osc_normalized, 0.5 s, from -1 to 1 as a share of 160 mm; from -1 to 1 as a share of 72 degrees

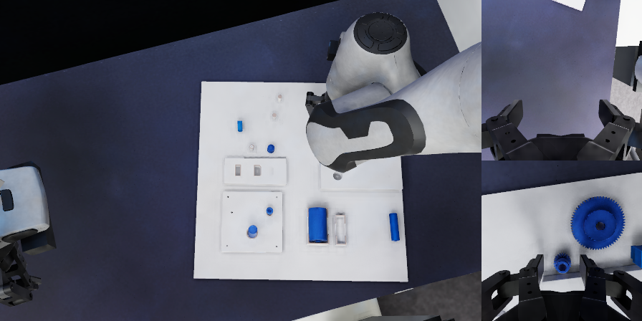R 458 -256 36, 0 0 -100, -43 -90 -1, 42. L 325 256 304, -3 -1 -100, -100 -1 3, 85. Camera 166 19 990, 27 -8 -96, -28 -96 0

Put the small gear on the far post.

[0.003, 0.002, -0.011, 0.000, 0.000, 0.000, 0.95, 0.000, 0.000, 0.000, 0.000, 0.000, 0.000, -1.00]
